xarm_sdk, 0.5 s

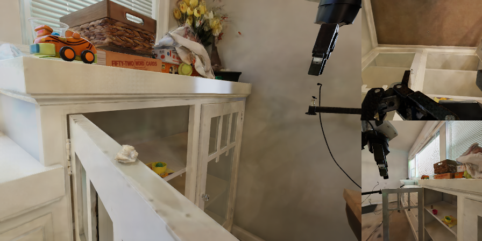R 296 -91 11, 13 -13 -98, 22 97 -10, 88. Camera 381 489 -31, 41 -89 -18, -90 -43 6
arm.set_servo_cartesian([296.2, -91.4, 10.7, -174.1, 8.8, 168.0])
arm.set_gripper_position(850)

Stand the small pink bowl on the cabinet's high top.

arm.set_servo_cartesian([410.3, -37.7, -63.3, -174.7, 17.7, 164.1])
